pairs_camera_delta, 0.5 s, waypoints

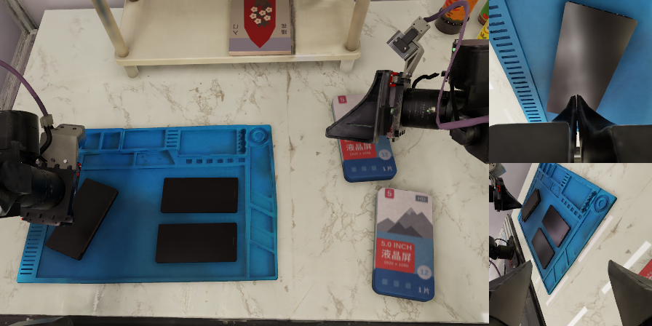R 158 -59 652, -87 -14 47, 48 -14 86, 85. L -301 91 700, 1 16 99, 99 11 -3, 0. Camera 701, -5 -45 -89

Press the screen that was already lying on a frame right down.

R: position x=+0 y=+0 z=+0 grip=+1 | L: position x=+6 y=-15 z=+11 rotation rx=+4.6 ry=+3.0 rz=-2.7
